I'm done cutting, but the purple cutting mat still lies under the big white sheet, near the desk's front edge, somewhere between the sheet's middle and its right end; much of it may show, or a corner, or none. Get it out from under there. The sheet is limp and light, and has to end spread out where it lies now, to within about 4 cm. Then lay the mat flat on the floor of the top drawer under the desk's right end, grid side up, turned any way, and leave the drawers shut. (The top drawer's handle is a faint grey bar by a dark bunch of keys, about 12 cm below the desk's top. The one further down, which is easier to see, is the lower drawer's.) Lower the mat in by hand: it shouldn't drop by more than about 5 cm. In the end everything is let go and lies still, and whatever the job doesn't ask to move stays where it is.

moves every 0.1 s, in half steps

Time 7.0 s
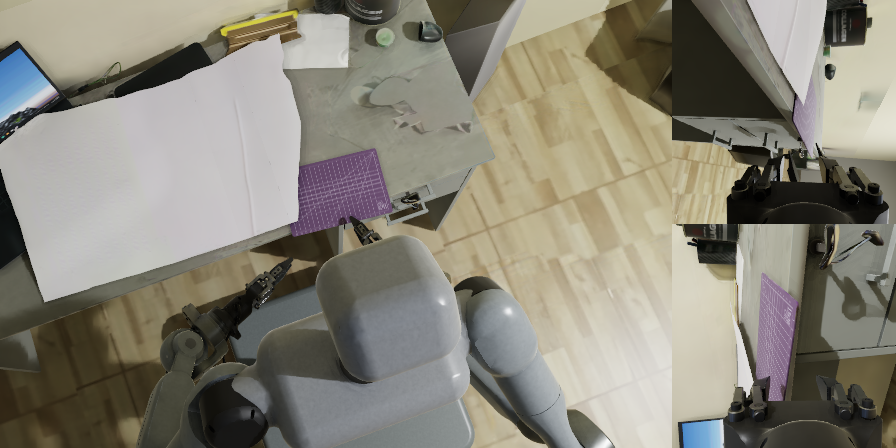C577 R507947351442530575518595477053e604881231 L474940328569520570514402515041e411885199

R496492507533502524486
R491490508529502523483
R489488509525500520489
R491488510517500513491
R493488510512500510500e475520499
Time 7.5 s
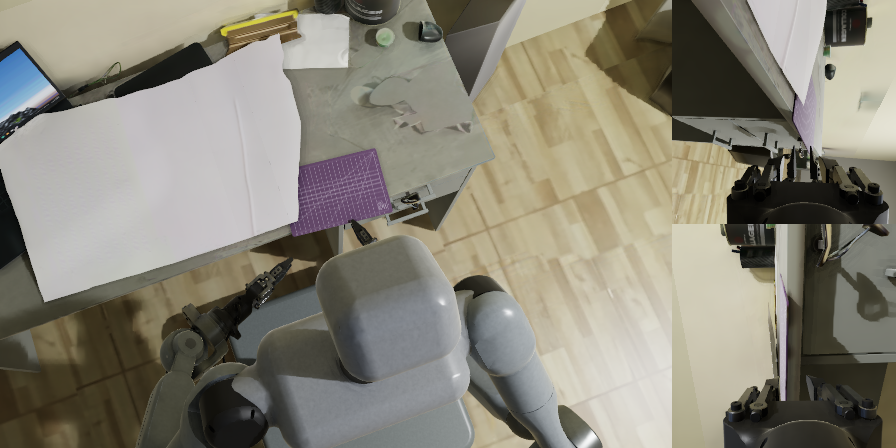C577 R506946352439505579503600496032e600887234 L474940328569520570514402515041e411885199

R493484508508500507500e479510494
R499488510
R498484508
R496484507
R496484507
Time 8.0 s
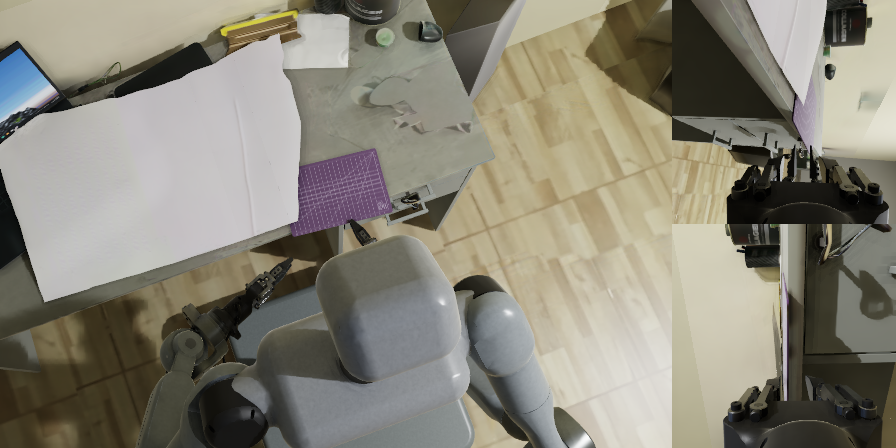C577 R506946352439503579502600498031e598889233 L474940328569520570514402515041e411885199

R498486506
R499490504
R499494502
hold
hold
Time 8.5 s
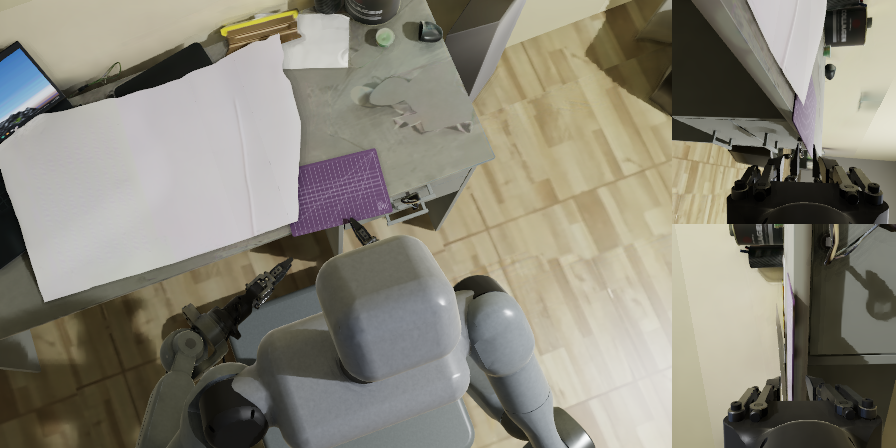C577 R505945353439502580501600499031e597889233 L474940328569520570514402515041e411885199

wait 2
R494500507500500500492
R488500513500500500492
R485500514500500500486
R483500514498500499490
R490500507498500499480
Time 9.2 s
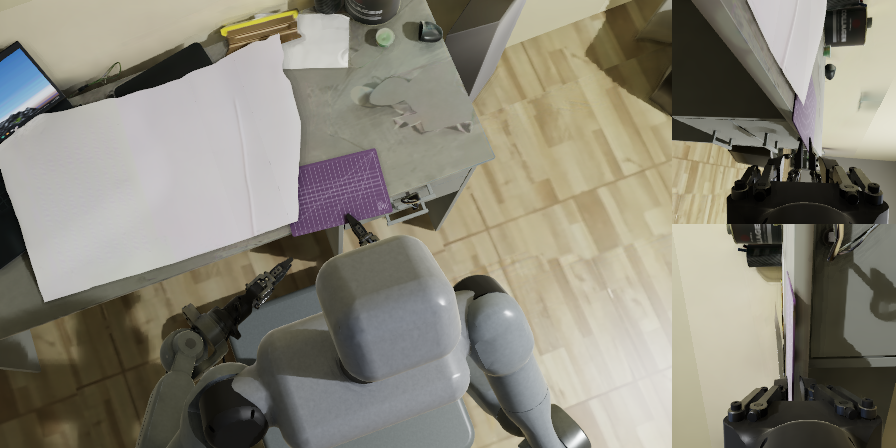C577 R503945355440503580502600498016e596891234 L474940328569520570514402515041e411885199

R493496502499500502484
R496502499499500502493
R499502498
R499504498
R499504498
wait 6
R505500497501494498498
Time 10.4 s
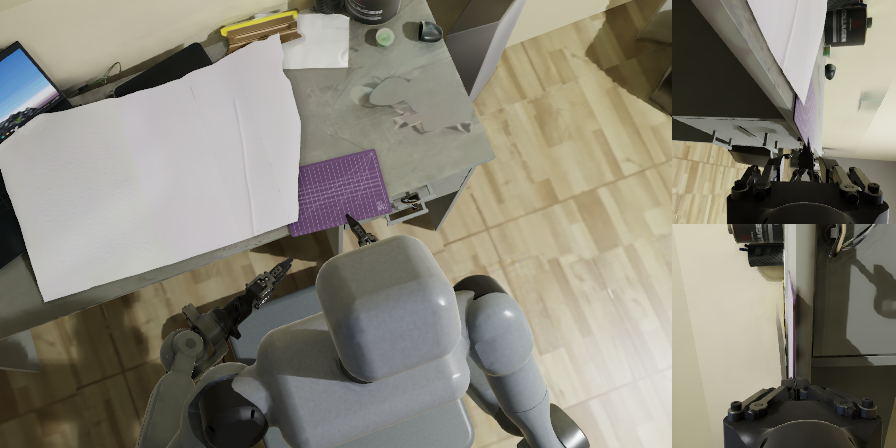C577 R502945356439502579501600498003e597891235 L474940328569520570514402515041e411885199

R512500495501488498498
R527500493501474498498
R539500488501464498498
R540500491503458497498e564486550
R534502489503456497498e555492554
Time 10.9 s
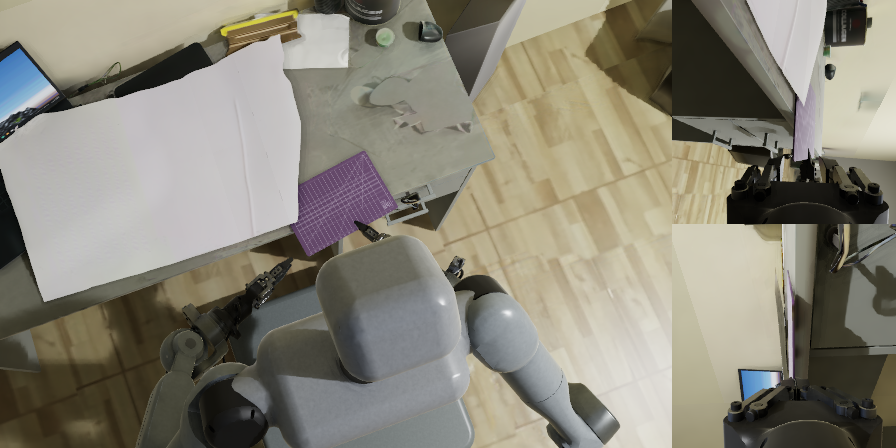C577 R508944352419501558500600498003e610889245 L474940328569520570514402515041e411885199

R527500500503460497498
R515500498503458497498
R507500498503462497498
R506500500503466497498
R503500497502476499498e541488579
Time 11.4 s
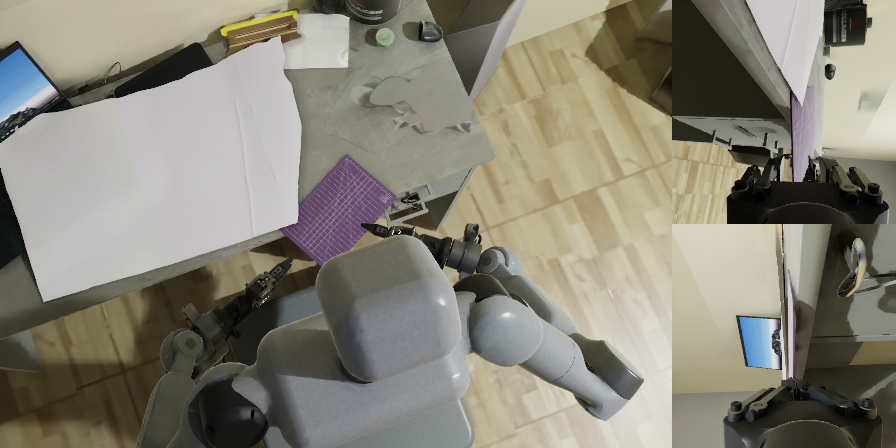C577 R510944350405502531501600499003e621889262 L474940328569520570514402515041e411885199

R502500501502486499498e535486565
R499500496501490498498
hold
hold
hold
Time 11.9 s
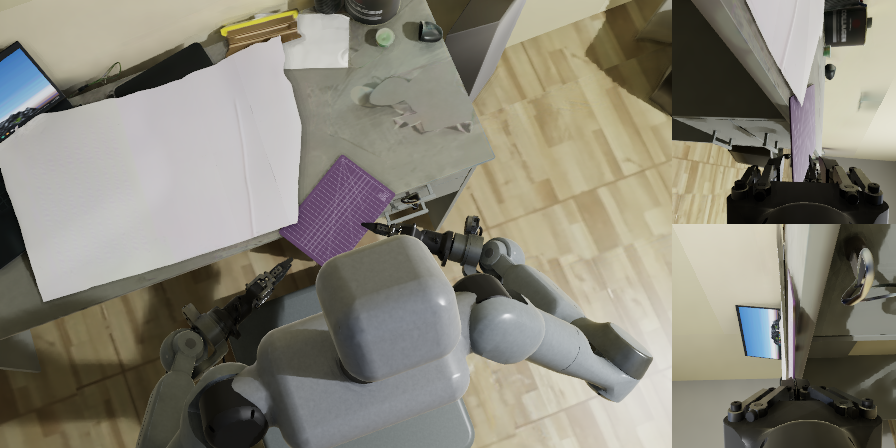C577 R510944350403502525502600500003e626887270 L474940328569520570514402515041e411886200

hold
L509508511506502495492
L516516523512504489492
L519522527513506485487e489538553
L515526527513504485490e480534561
L516526523509504490490
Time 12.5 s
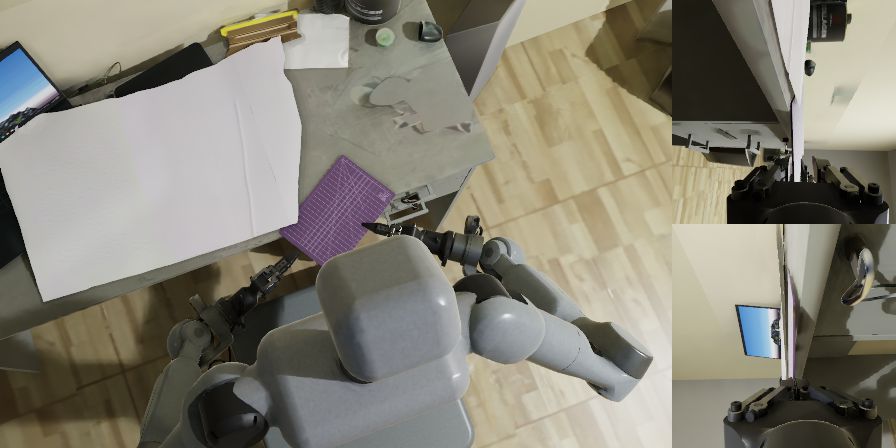C577 R510944350403502525502600500003e626887271 L478943334573505568503400504025e410893209

L520522523507504492494
L520510523504502495500e489516536
L519506520e478504531
L523502515
L524500517
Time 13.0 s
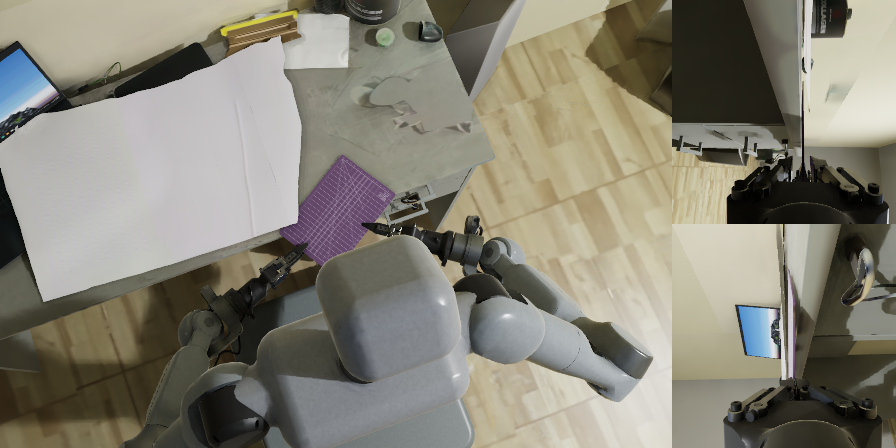C577 R510944350403502525502600500003e626887271 L483945339574502568501400502021e410897216

L515498513500500500479
L505498504500500500479e489498509
L500500500500500500489e487494509
hold
hold
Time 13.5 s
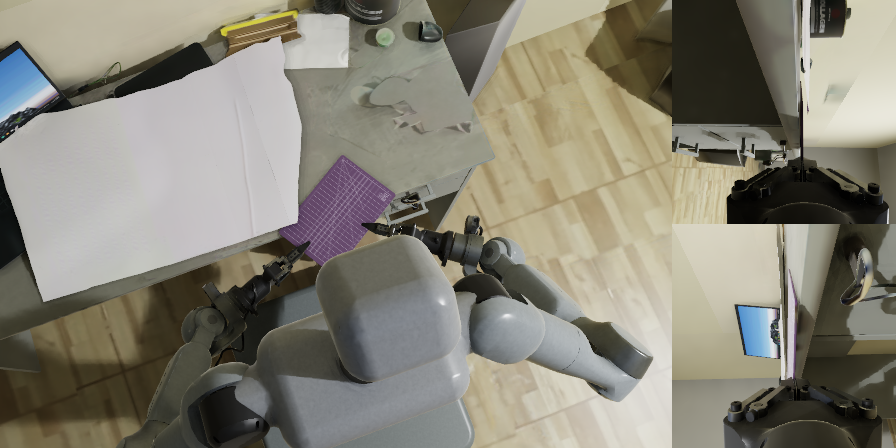C577 R510944350403502525502600500003e626887271 L485944341573501568500400501003e409898218

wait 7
R502500501500500500517
R502500501500500500517
R501498502499502502513
hold
hold
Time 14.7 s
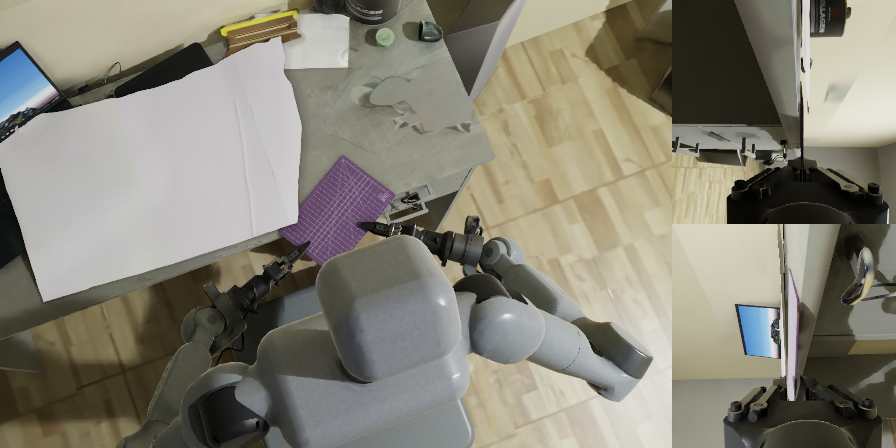C577 R510944350403502525502600500018e626887270 L485944341574501568501400501003e409898218

hold
hold
R523502494500500500518
R547502489500500500518
R579526500495512488518
R598544514489524480509e533438479
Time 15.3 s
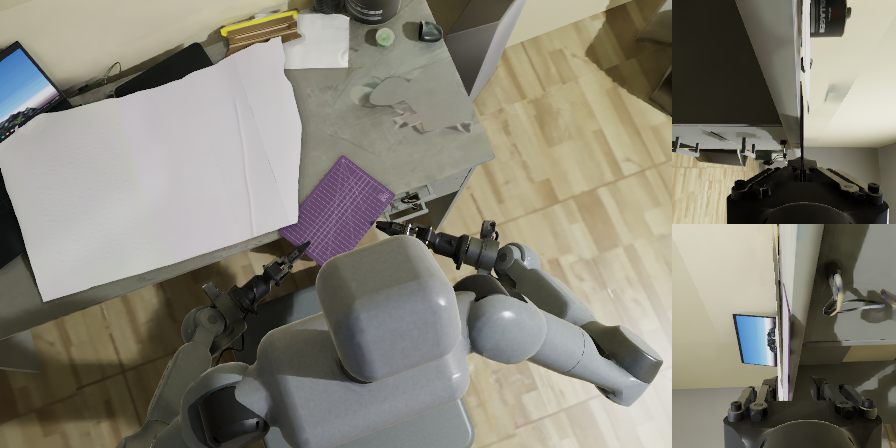C577 R522947351405506532505600497039e629881268 L485944341574501568501400501003e409898218

R606554521486530475507e529436471
R606562523485532473500
R607560527485536473505
R607558527485538475500
R595548524486534477500e499472466
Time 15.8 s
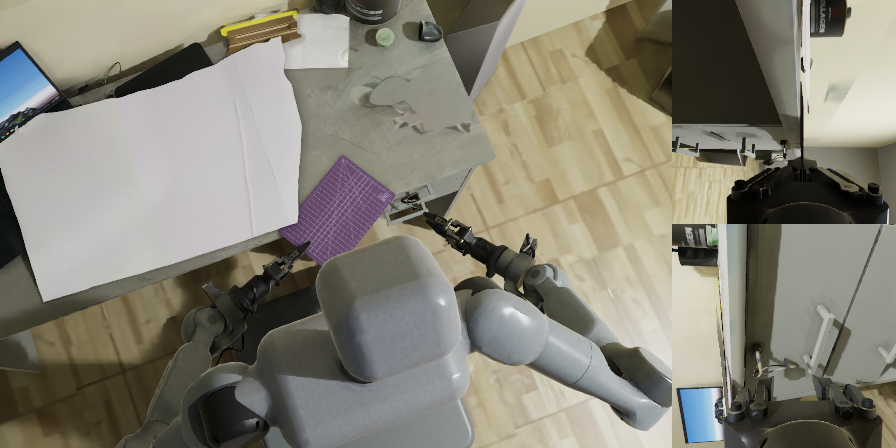C577 R548962358422531555524595481047e632871258 L485944341574501568501400501003e409898218

R583542522489528480500e497482474
R552528513493518488500
R533516510496512493500
R513506504497506497500
R501498502
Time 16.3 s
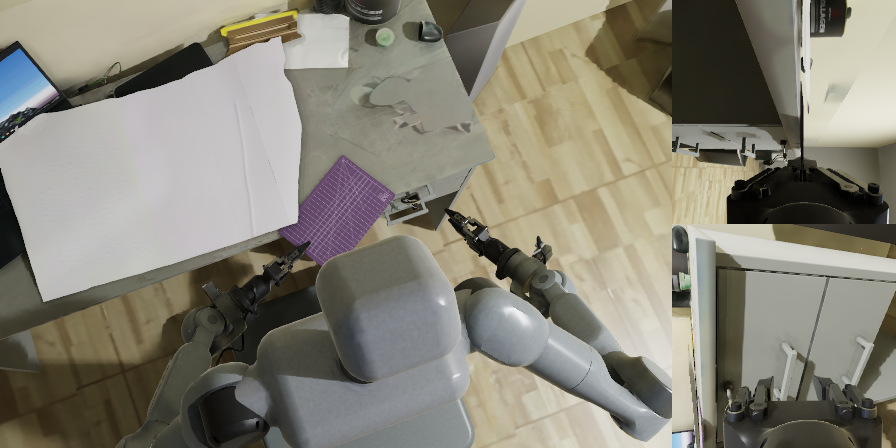C577 R561969361436543564530590470047e631869254 L485944341574501568501400501003e409898218

R498496501
R498498501
R498498501
R498498501
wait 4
R486508513
R474516526
R452532550502500501493
R436544569500500500493
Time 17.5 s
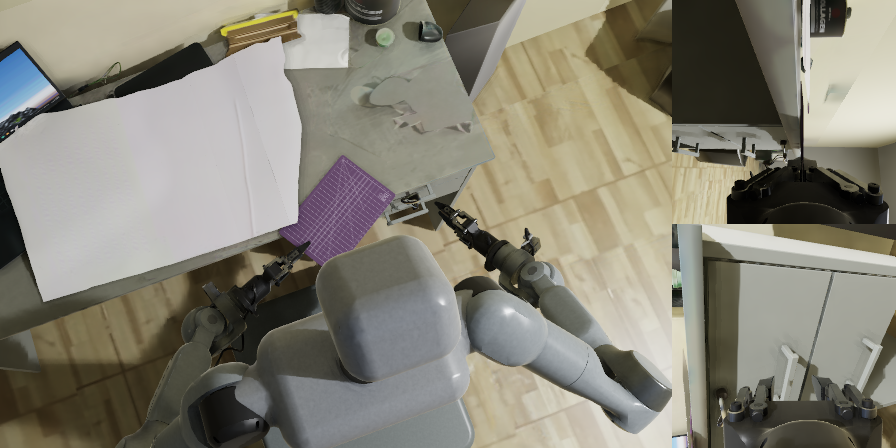C577 R554974368436543563531590469044e628875258 L485944340574501568501400501003e409898218

R443534560502498501495
R460518544
R484516520500500500460e480530503
R494506507500500500460e487516494
R503504503500502500472
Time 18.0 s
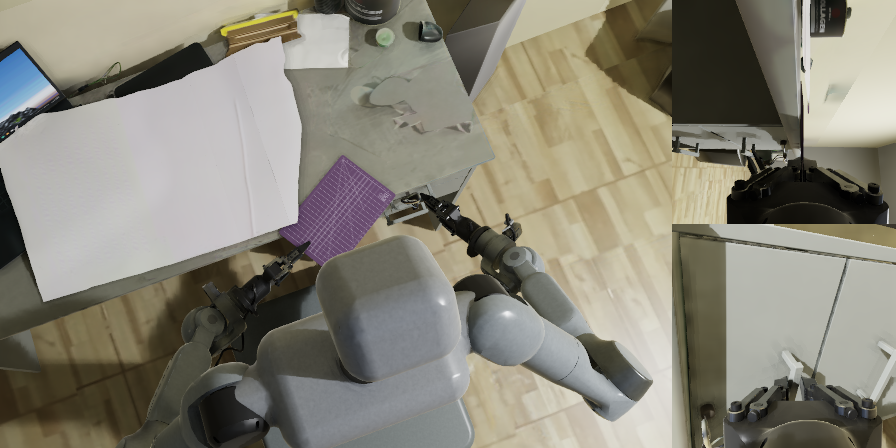C577 R547978375435543563530590470016e624885262 L485944340574501568501400501003e409898218

R501498502500502500485
R501498502500500500485
R501498502502500501485
R501498502
R501498502
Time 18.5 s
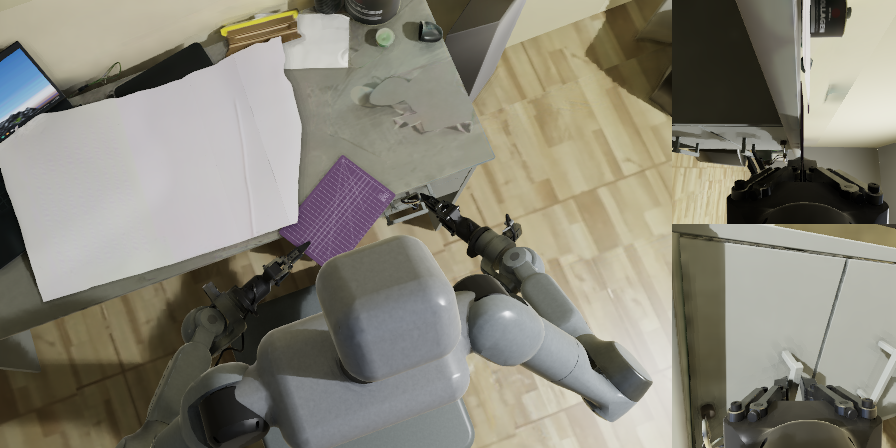C577 R547978375435542563530591470016e624885261 L485944340574501568501400501003e409898218

R501498502
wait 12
R509498484 L512498489502506499498
R515498463 L524494476502514499498
R530500427 L533488472501518498498
R538500405 L535480475500518500498e465484525
R542500393e500446435 L547462481499522504499e452478534
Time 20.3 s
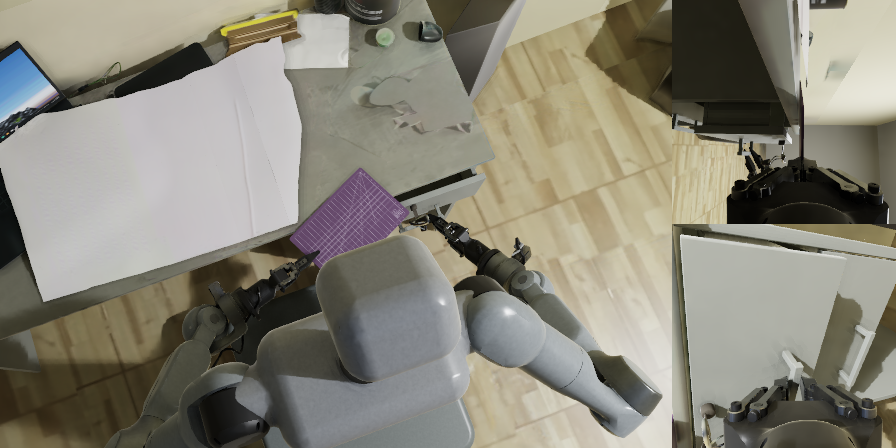C577 R553978360435542563530591471016e625878254 L491943335581503558502400502002e405896221

R542500393e496446436 L558444488498528508499
R542500392 L571432494497530510499
R542500392 L572424502497526510499
R542500392 L579420509497526512499e472500567
R542500392 L584422512494528515499e474504588
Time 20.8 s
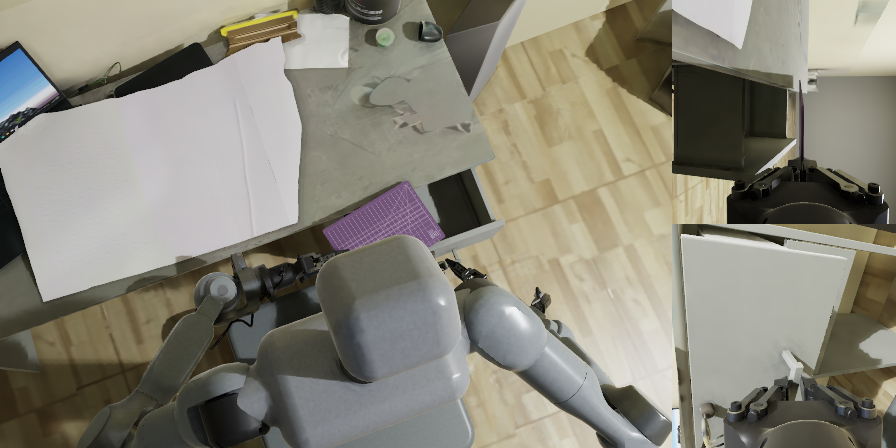C577 R562978333435542563530591471016e624866242 L508933334591520536518402510002e399895234

R541500395 L585432515493528517499
R540500399e485464460 L590436520494526515499
R530500427e484476468 L592450527492518519499e511520626
R520500454 L590460533494512521499
R510500480 L584468527493510517499
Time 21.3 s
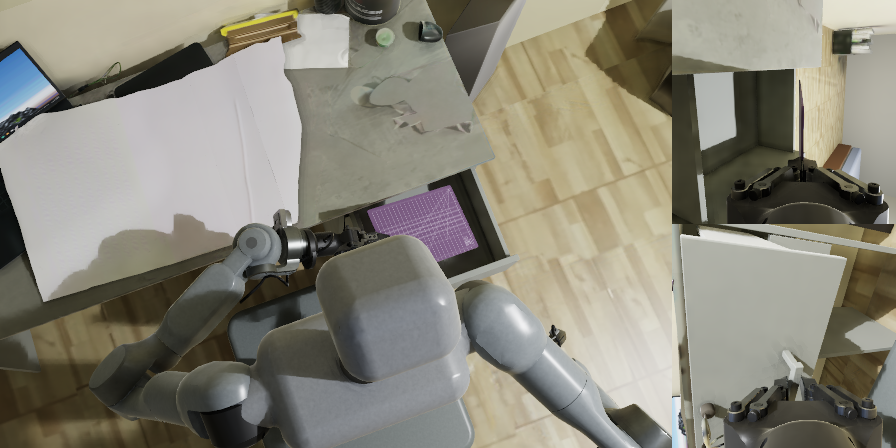C577 R569978316435542563530591471016e622860236 L529925340589542518540410517002e401900262

R507500492 L573472528494508515499e530500617
R503500497 L550480521497506510499e512484593
R503500497 L533482514500506506499
R503500497 L517490505
R503500497 L512482503
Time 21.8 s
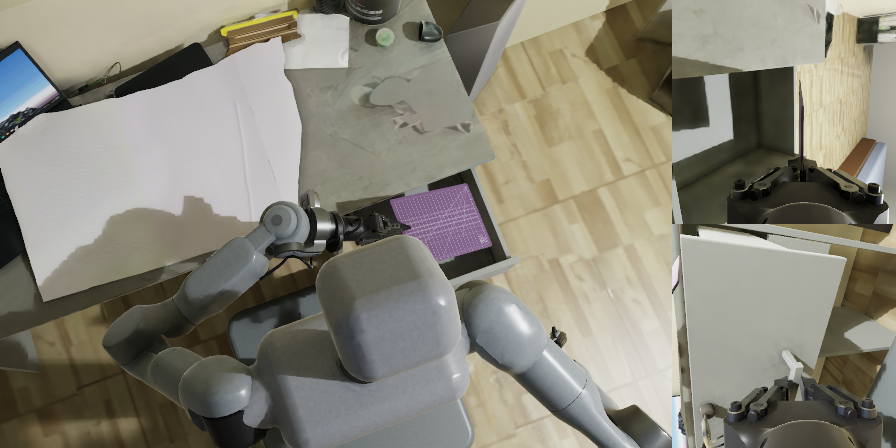C577 R569978315435542563530591471016e622859236 L537924344585551513548414518002e405899278

L506486500
L506486500
L506486500
L506484500
L506486500
L504492501
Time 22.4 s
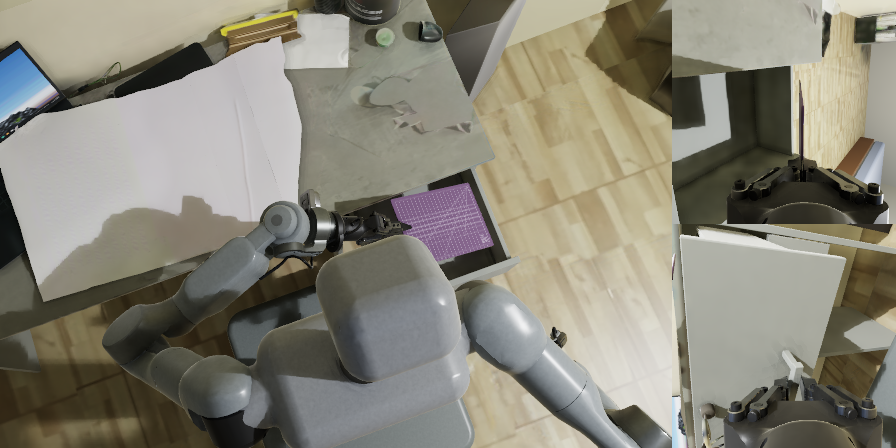C577 R569978315435542563530591471016e622859236 L538923344586550513547414518002e405899279

L502496501
hold
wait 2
L502510501
L506520502
L508550500497500503499
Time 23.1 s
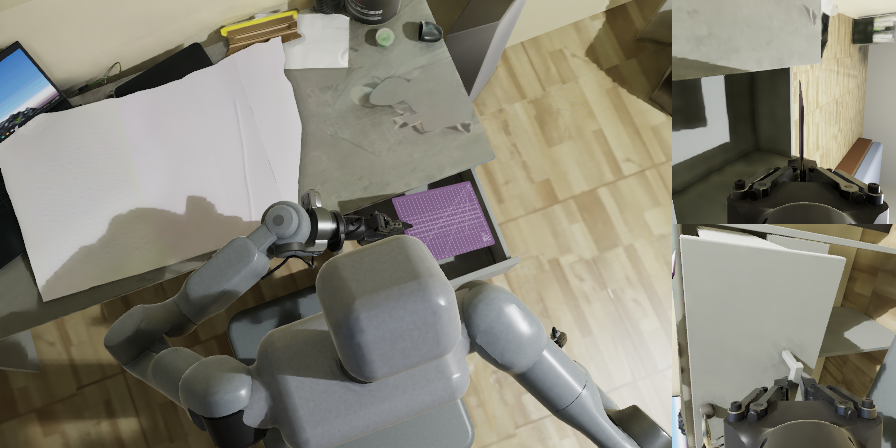C577 R569978315435542563530591471016e622859236 L539925345586549514547414517002e406900279

L512572501496500507499e506500514
L514588502496500507499e509498519
L513592506495500509499
L511592505495500509499
L513584504496500507499
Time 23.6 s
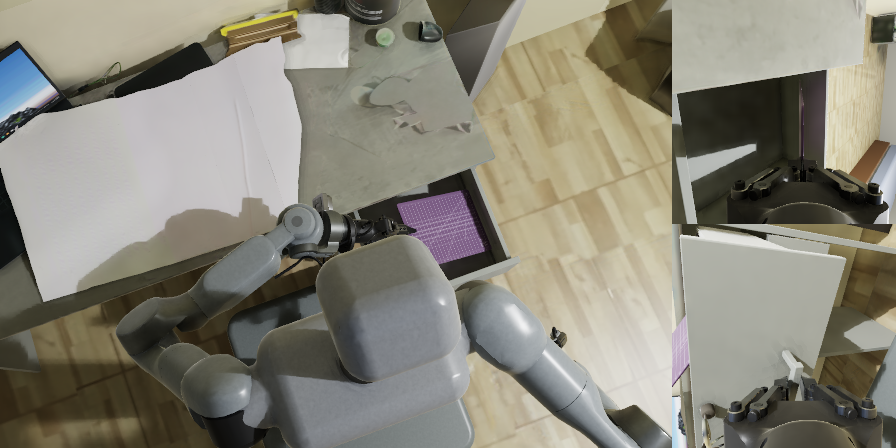C577 R569978315435542563530591471016e622859236 L542945346583555512552417519002e411902282

L510566501496500505499
L508546500e503492520
L506536500e495486524
L504534501
L502520501
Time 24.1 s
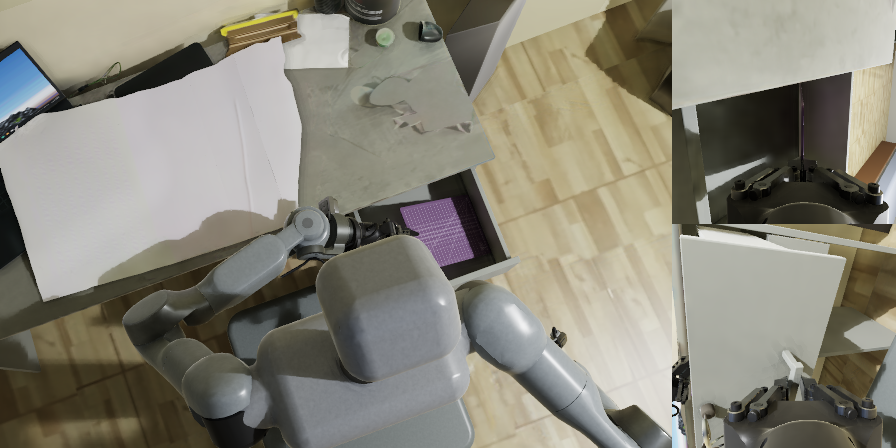C577 R569978315435542563530591471016e622859236 L544955347582556512553418520002e413901286

L500508500
L504502499499500504514
L508500500496500507514
L510496503495500509526e502484534
L507500504497500510518e502480536
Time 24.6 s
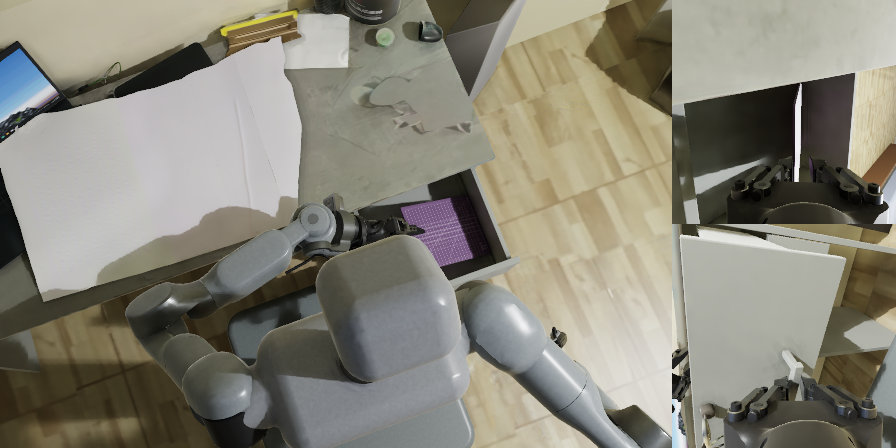C577 R569978315435542563530591471016e622859236 L546955348580559511556420523020e414901289

L506504502499500516530
L506506500498496520523
L509504498496496520534
L507508498496496522524
L502526501495496532532
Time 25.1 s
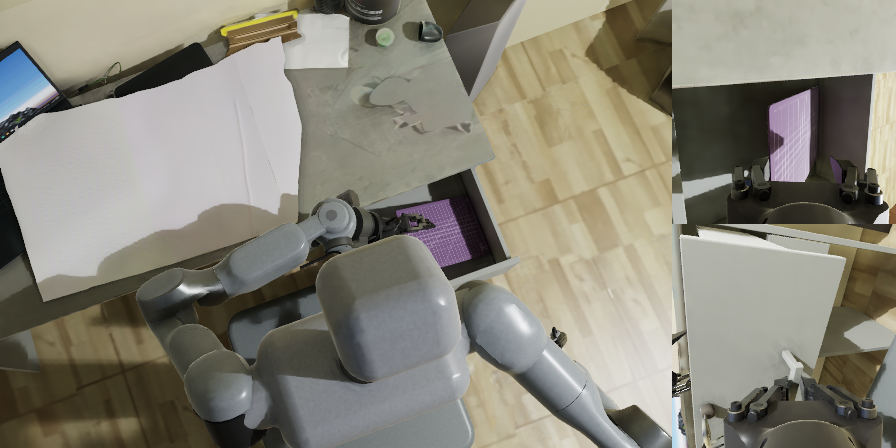C577 R569978315435542563530591471016e622859236 L547957349565575511571435527072e420899297

L496542499494496542521
L492552498496496536513
L487554496498496529500
L478560496497496526500
L483556495495498524500
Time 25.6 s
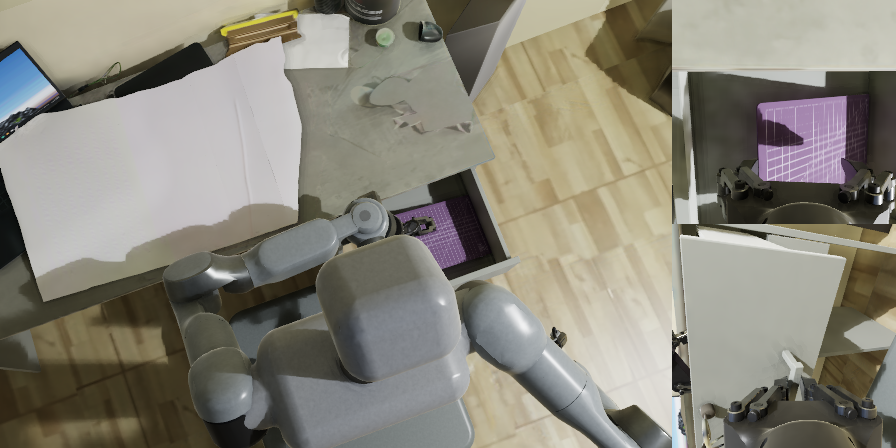C577 R569978315435542563530591471016e622859236 L545970348541591510585458532089e431899305

L487554496496498522500e538512505
L488548497495500517500e535512502
L485536494492500519500
L479528492491500524500
L479490492492498519500
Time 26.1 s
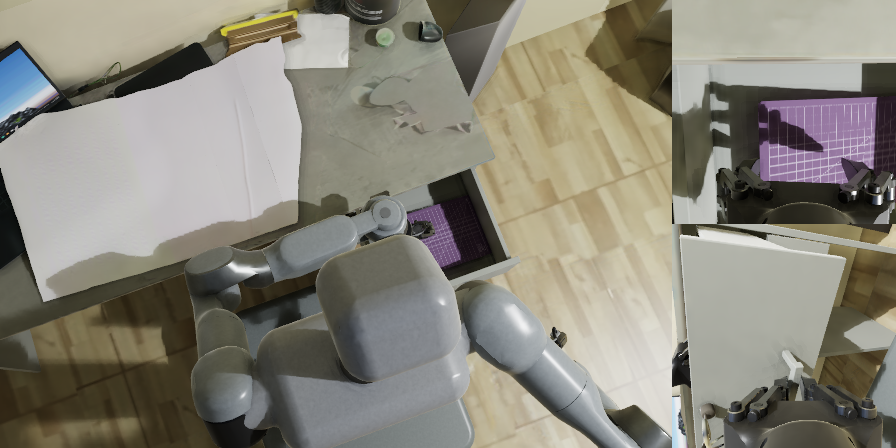C577 R569978315435542563530591471016e622859236 L541978346524597504591476534089e439899309

L478458496496498513500
L484422499501500502500e476464531
L488402497502502494500e458456529
L478386498505502489500
L480376496509500484500
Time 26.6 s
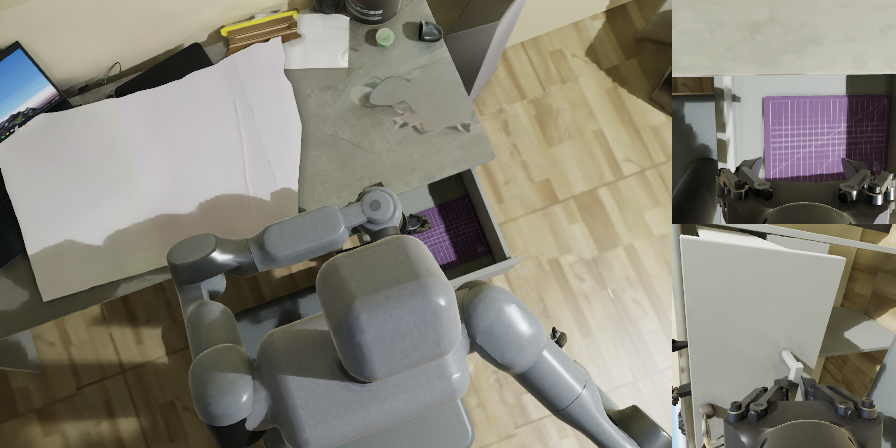C577 R569978315435542563530591471016e622859236 L537958345525597504591475534089e432892313

L485384495508500486500
L488396492506500487500e449450516
L491428495503500490500e458446521
L489458503506502495500
L492486498
